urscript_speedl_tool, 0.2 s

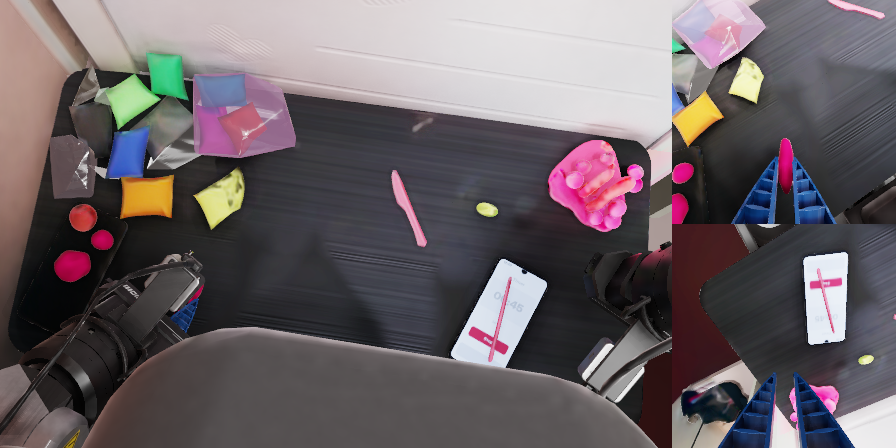R 295 809 85, -3 100 2, -82 -4 58, 16. L -175 870 93, 35 81 48, 76 6 -65, 13. Camera 941, 0 98 21, 100 0 0

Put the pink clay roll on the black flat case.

speedl(in_tool([0.000, 0.000, 0.000, 0.00, 0.00, 0.00]), a=5) # right
rq_move(210) # right
speedl(in_tool([-0.143, -0.219, -0.112, 0.53, -0.05, -0.74]), a=5) # left
rq_move(255) # left
